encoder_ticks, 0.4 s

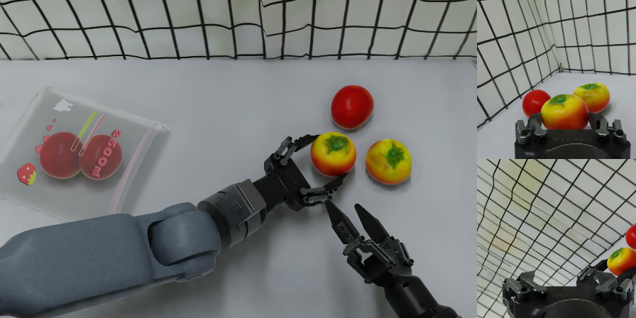R joints -99 82 39 125 59 -20 -19, 398 -149 180, 90 44 -5, 23 -56 -80, 93. L joints 1 -64 73 -85 -52 -7 -15, 529 -170 53, 54 -78 -31, -84 -49 -22, 69. Camera 110 6 941, 43 -3 -90, -6 -100 0
921,2982,2488,3471,2724,1817,1832,93,2064,1321,2884,1081,1456,1967,1876,69

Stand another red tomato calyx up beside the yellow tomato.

921,2982,2488,3471,2724,1817,1832,93,2089,1306,2899,1119,1493,1928,1861,51
